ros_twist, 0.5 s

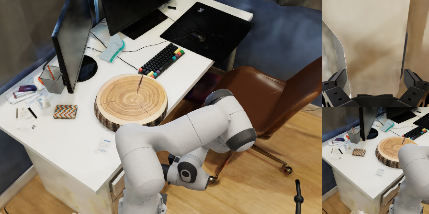R 254 77 -109, 19 96 -18, -7 -17 -98, 85. Camera -575 -172 1304, 64 11 -76, 18 -98 0

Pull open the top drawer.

twist: {linear: {x: -0.046, y: -0.103, z: 0.000}, angular: {x: -0.10, y: 0.06, z: 0.05}}
gripper: {position: 0.085}
